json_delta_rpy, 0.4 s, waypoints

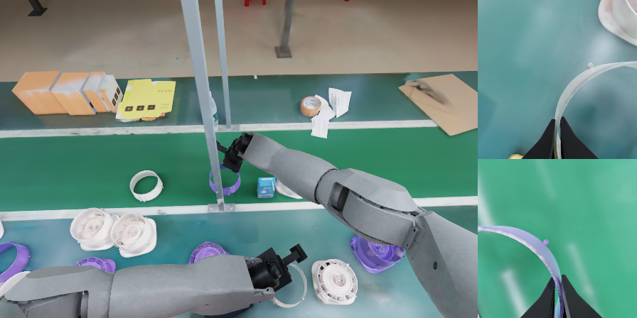R 698 112 104, 22 37 -90, 94 -32 10, 6. L 318 -59 98, 31 -32 -90, -86 -50 -12, 5. Base. Head 0 55. Camera 162 61 907, 58 1 -82, 0 -100 0

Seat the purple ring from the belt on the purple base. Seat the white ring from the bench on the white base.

{"right": {"position": {"x": 5.2, "y": -31.4, "z": 54.5}, "rotation": {"roll": -0.3, "pitch": -0.2, "yaw": -1.8}, "grip": 0.00}, "left": {"position": {"x": -6.8, "y": 1.6, "z": -3.7}, "rotation": {"roll": 0.5, "pitch": 1.0, "yaw": -0.5}, "grip": 0.00}}
